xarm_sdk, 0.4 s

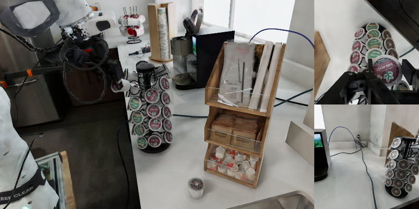R 321 52 326, 30 13 -94, -43 90 -1, 49. Camera 200 -547 572, 34 80 -48, 89 -44 -9
arm.set_servo_cartesian([320.9, 51.6, 326.4, -179.5, 19.2, -154.3])
arm.set_gripper_position(475)

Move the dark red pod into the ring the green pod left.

arm.set_servo_cartesian([322.5, 56.1, 325.4, -180.2, 21.2, -154.8])
arm.set_gripper_position(376)
